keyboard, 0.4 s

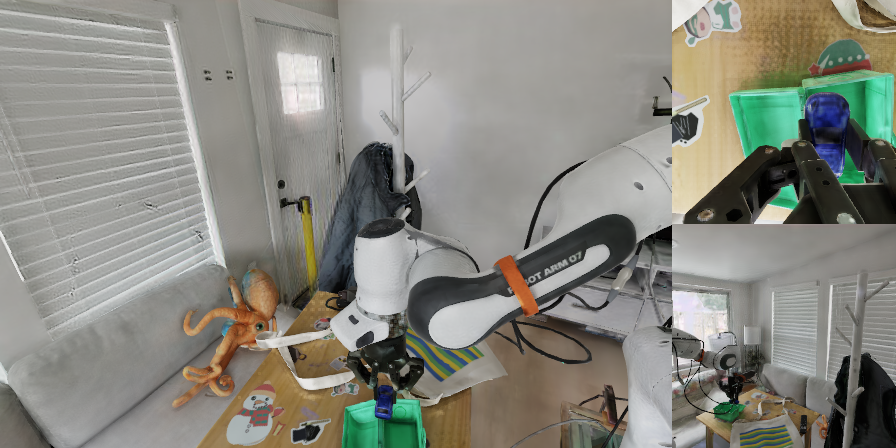R 60 524 447, 2 100 3, 97 -1 -26, 31. Camera 629, -2 37 93, 100 6 0

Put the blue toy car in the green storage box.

> d7 r1 s14 q4 x31
